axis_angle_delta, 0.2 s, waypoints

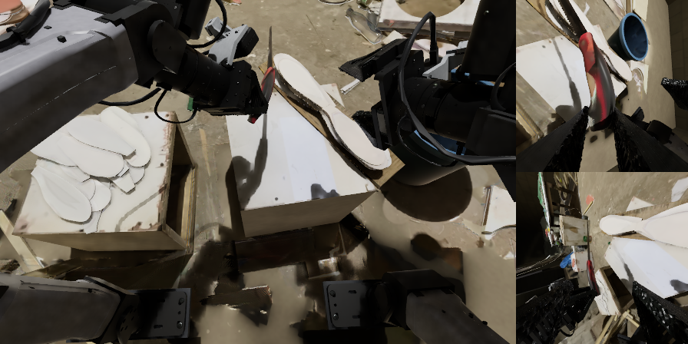R 304 -156 228, 69 39 -61, -47 -40 -79, 82. L 321 -5 175, 14 -65 -75, -39 -73 56, 34. Camera 43 7 545, 39 -3 -92, -4 -100 2

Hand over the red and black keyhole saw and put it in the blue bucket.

right position: 0.0 0.0 0.1; rotation: 0.53 -0.40 -0.74 0.2; gripper: 8.1
left position: -1.2 -4.6 1.4; rotation: -0.60 0.19 -0.77 14.4; gripper: 0.0
